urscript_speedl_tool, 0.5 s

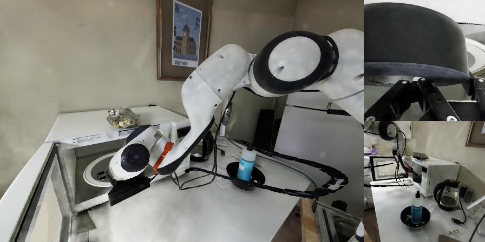R -277 406 508, -50 62 60, -78 -1 -63, 46. Camera 502, 1 30 95, 100 -4 0

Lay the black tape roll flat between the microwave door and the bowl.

speedl(in_tool([0.000, 0.001, 0.000, -0.01, 0.00, 0.00]), a=5)
rq_move(239)
